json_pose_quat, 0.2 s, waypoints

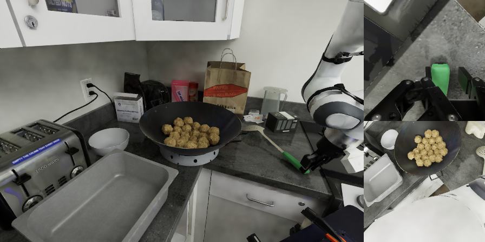R 296 -296 31, 28 -5 -96, 16 99 0, 43. Camera 47 362 492, 80 -39 -46, -44 -90 1
{"arm": {"position": [0.296, -0.296, 0.031], "rotation": [0.141, 0.078, 0.987, -0.013], "gripper": 0.043}}

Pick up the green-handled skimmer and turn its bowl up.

{"arm": {"position": [0.304, -0.302, 0.020], "rotation": [0.146, 0.069, 0.987, -0.013], "gripper": 0.003}}
